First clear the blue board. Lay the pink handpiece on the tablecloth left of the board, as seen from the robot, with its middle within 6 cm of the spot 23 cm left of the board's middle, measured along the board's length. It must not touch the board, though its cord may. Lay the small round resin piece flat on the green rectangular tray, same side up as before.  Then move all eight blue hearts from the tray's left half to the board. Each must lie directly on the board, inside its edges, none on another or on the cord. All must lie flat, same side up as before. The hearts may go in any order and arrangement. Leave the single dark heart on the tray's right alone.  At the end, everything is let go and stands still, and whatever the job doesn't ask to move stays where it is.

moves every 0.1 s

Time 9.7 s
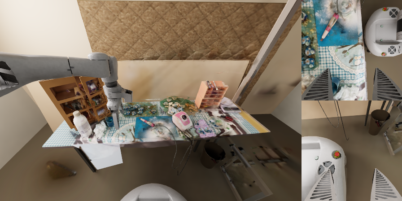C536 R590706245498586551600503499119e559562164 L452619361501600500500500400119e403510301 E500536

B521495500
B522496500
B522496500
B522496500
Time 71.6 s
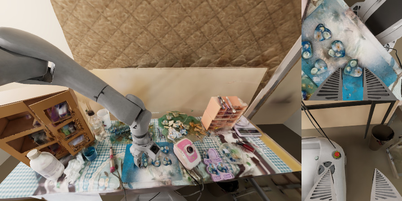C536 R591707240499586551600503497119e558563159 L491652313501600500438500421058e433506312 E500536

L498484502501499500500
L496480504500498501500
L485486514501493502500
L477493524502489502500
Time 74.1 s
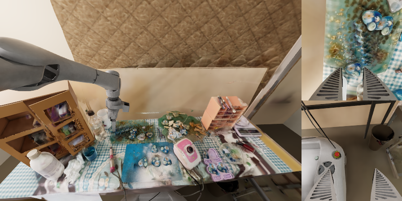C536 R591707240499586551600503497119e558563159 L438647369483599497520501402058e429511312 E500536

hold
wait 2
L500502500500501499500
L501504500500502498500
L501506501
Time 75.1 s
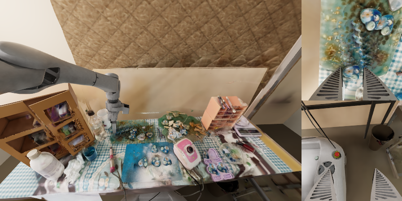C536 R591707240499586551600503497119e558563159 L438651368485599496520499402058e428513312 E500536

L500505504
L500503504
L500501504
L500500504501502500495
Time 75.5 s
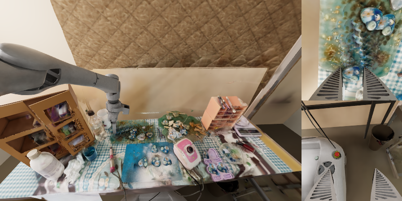C536 R591707240499586551600503497119e558563159 L438652368485599497519499402056e429514312 E500536

L500500504501502500495
L500500503501501500494
L499500502501501500494
L500500501500501500494
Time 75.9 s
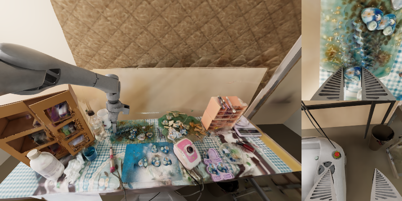C536 R591707240499586551600503497119e558563159 L438652369485599498518500402047e428514312 E500536

L500500501500501500494
L499500500500500500494
L498500500500500500495
L499500500500500500495
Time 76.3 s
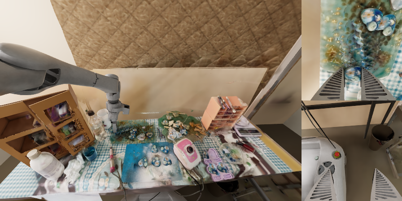C536 R591707240499586551600503497119e558563159 L438652369485599498518500402045e428514312 E500536

L499500500500500500507
hold
hold
hold
L499496500
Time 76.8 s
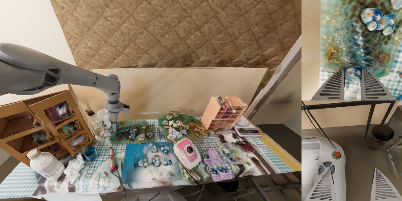C536 R591707240499586551600503497119e558563159 L438652369485599498518500402045e428513312 E500536

L500492500
L503485499
L504481498500501500500
L513486491500506500500
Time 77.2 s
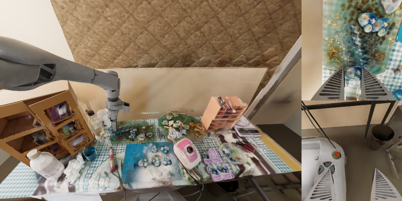C536 R591707240499586551600503497119e558563159 L440647368486599498515500401045e427510311 E500536

L521493485500509500500
L534497477500514501500
L543498471501518501500
L551498466501522500500
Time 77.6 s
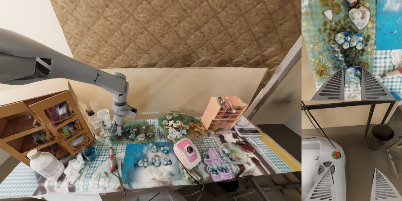C536 R591707240499586551600503497119e558563159 L454646357485599501493500400045e429506310 E500536

L554498465500523500500
L555498464500523500500
L555498464501524500500
L553498465501523500500
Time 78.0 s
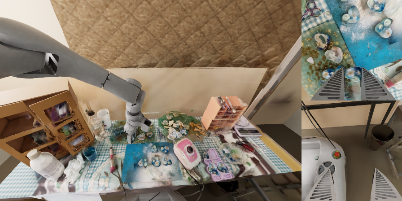C536 R591707240499586551600503497119e558563159 L476646341487599506461500408045e436502311 E500536

L552499466500522500500
L543502472500518501500
L535505477500515501500
L522510485501510500500
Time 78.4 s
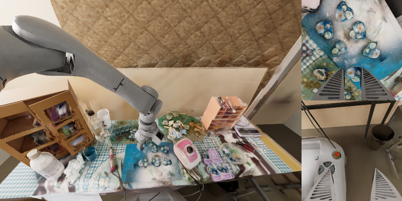C536 R591707240499586551600503497119e558563159 L491647331488599509441500420045e446502313 E500536

L514514491501505500500
L506514495
L503512499
L501507501
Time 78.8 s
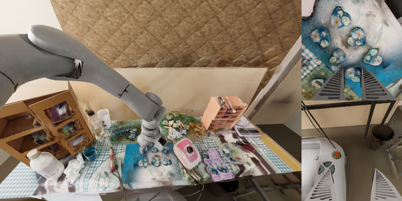C536 R591707240499586551600503497119e558563159 L494651329488599510438500422045e450506314 E500536

L500504501
L500502502500500500514
L500501502500500500509
hold
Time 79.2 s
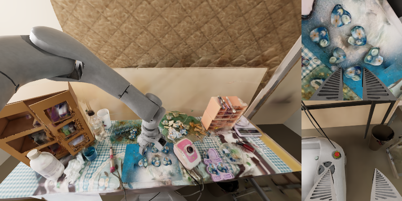C536 R591707240499586551600503497119e558563159 L493652329488599510438501421055e450506314 E500536

hold
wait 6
L500496500
L500492500
L499486502
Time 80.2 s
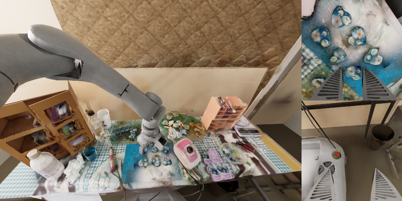C536 R591707240499586551600503497119e558563159 L494651329488599510438500422054e450505314 E500536

L497481504500501499500
L490486514499503498500
L484492524498505498500
L476496538498507497500
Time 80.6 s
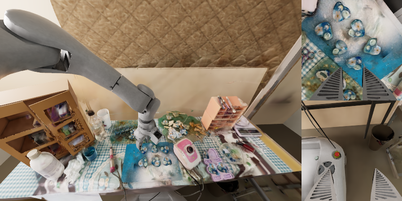C536 R591707240499586551600503497119e558563159 L490646333490599508434500425054e445500312 E500536

L472497548497509495500
L468497553496509495500
L466497556496510495500
L470501548496509496500
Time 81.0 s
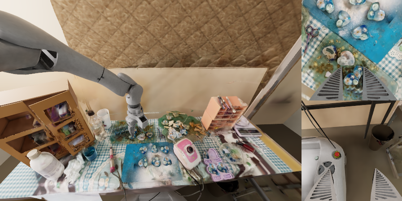C536 R591707240499586551600503497119e558563159 L479645354497600504424501435054e435501311 E500536

L474506537496507497500
L482508523497505498500
L489507514498503498500
L496503506
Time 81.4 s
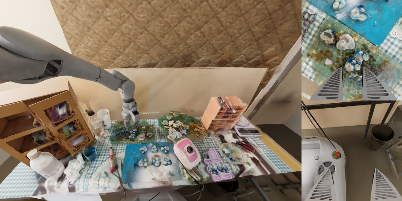C536 R591707240499586551600503497119e558563159 L471648366501600500419501442054e434507312 E500536

L498501502
hold
hold
hold
L500502500500501500500
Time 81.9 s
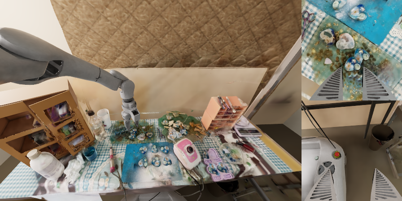C536 R591707240499586551600503497119e558563159 L471648366501600499419501442054e434508313 E500536

L500504500500503500500
L501507500500503500500
L502508500
L501509500
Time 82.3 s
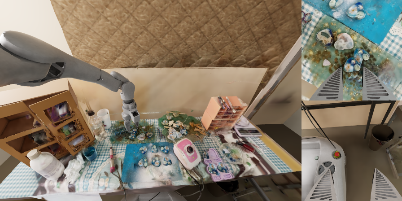C536 R591707240499586551600503497119e558563159 L471650366501600499417500444054e435509313 E500536

L500508501
L500507501
L500506500
L501504500
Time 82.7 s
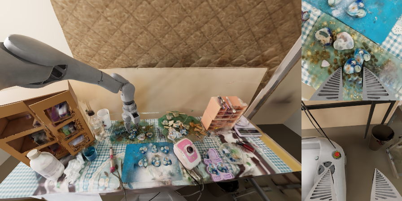C536 R591707240499586551600503497119e558563159 L471652366501600499417500444054e435511314 E500536

L500502500
L500501501501501500495
L500501501501501500495
L500501501500500500494
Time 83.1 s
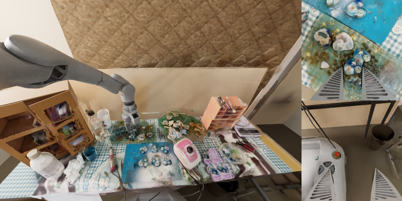C536 R591707240499586551600503497119e558563159 L471653366501600500416500445049e435511314 E500536

L500500502500499500494
L500500500500500500494
L501501498500500500495
L500501499500500500495
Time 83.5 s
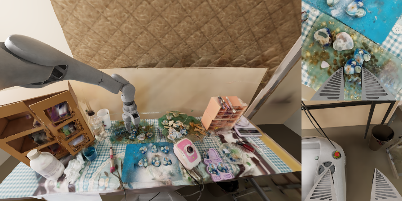C536 R591707240499586551600503497119e558563159 L471653366501600500416500445047e435511314 E500536

L500500501500500500507
hold
hold
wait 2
L500495500
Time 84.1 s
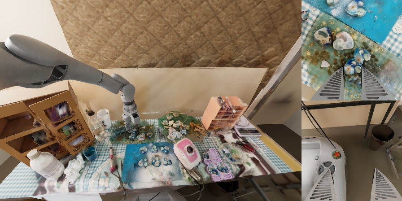C536 R591707240499586551600503497119e558563159 L471652366501600500416500445047e435510313 E500536

L500490500
L500483496500499500500
L500479492500498500500
L499486479500493500500
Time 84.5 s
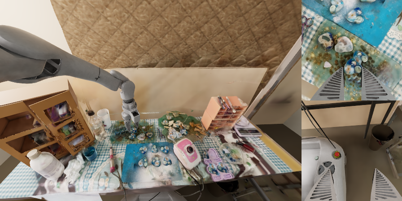C536 R591707240499586551600503497119e558563159 L471647363501600499417500444047e432506312 E500536

L500493466500490500500
L503496449501487500500
L504496439501484500500
L503496433501483501500
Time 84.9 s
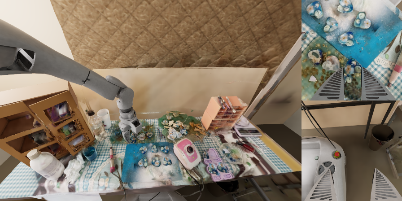C536 R591707240499586551600503497119e558563159 L472647343501600499428500431047e425499307 E500536

L503497432501483501500
L501499440501486501500
L501500450501488500500
L501507467500492500500
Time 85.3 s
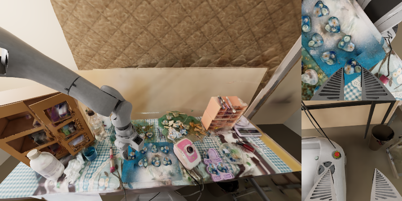C536 R591707240499586551600503497119e558563159 L473647317501600500445501417047e419498304 E500536

L500514478500495501500
L500514490
L499513494
L499509499
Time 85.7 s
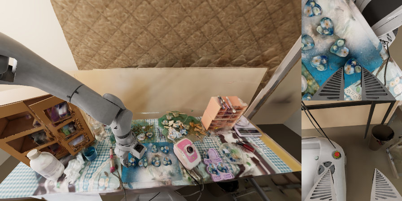C536 R591707240499586551600503497119e558563159 L474652312501600500448500415047e420503306 E500536

L498505502
L498502503500500500514
L499501503500500500509
hold
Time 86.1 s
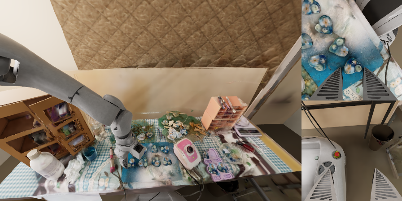C536 R591707240499586551600503497119e558563159 L473653313501600500448500415057e420504306 E500536

hold
hold
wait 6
L500496500
L500492500
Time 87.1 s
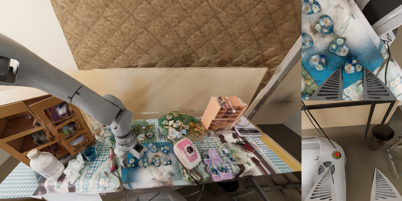C536 R591707240499586551600503497119e558563159 L473652313501600500448500415057e419503306 E500536

L500485503501499500500
L500480504500498500500
L497485515500493500500
L497492525500489500500
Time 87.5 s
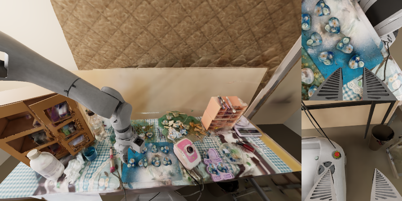C536 R591707240499586551600503497119e558563159 L474646317501600500453501412057e418500304 E500536

L495497540500482500494
L493501549500478501494
L492503555499475501500
L492504556499474501500
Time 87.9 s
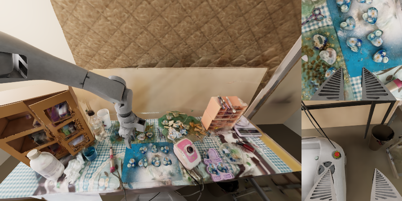C536 R591707240499586551600503497119e558563159 L473645339502600501482501402050e420503306 E500536

L492506549499477501500
L493509538499481501500
L496509523499487500500
L497507513499492500500
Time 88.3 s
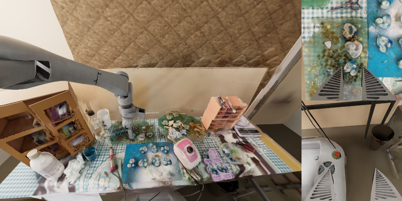C536 R591707240499586551600503497119e558563159 L472647353501600501504501400050e425508310 E500536

L498504505499496501500
L499502500
L500501497
L500501497
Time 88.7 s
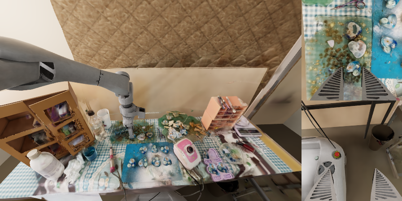C536 R591707240499586551600503497119e558563159 L471648355501600501507501400050e426509311 E500536

L500501497
L499500497
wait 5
L500502499500501500500
L500504499
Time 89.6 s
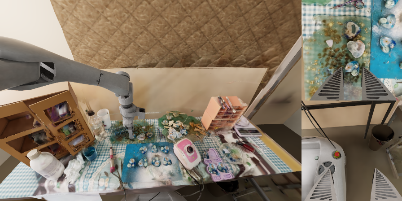C536 R591707240499586551600503497119e558563159 L471648354500600500507500400050e426510311 E500536

L500506500500502500500
L501509501
L501509502
L500509502
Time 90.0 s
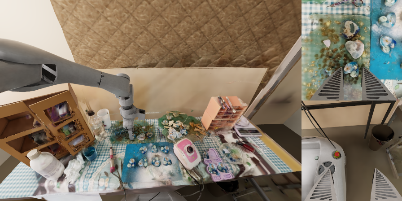C536 R591707240499586551600503497119e558563159 L471650354501600499506499400050e427511311 E500536

L500508503
L500507503
L500504503
L500503503
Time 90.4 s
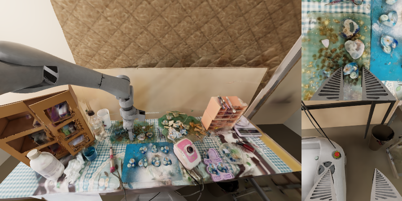C536 R591707240499586551600503497119e558563159 L471652353501600499506499400050e427512312 E500536

L500502504501501500495
L500502504501501500495
L500502503501501500494
L500502503501501500494
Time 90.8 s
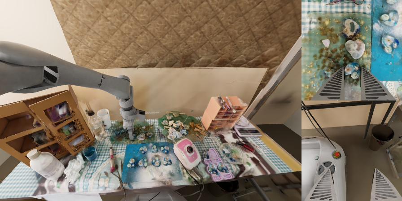C536 R591707240499586551600503497119e558563159 L471652354501600500506500400042e427512312 E500536

L500501502501500500494
L500501501500500500494
L500501500500500500495
L500501500500500500495
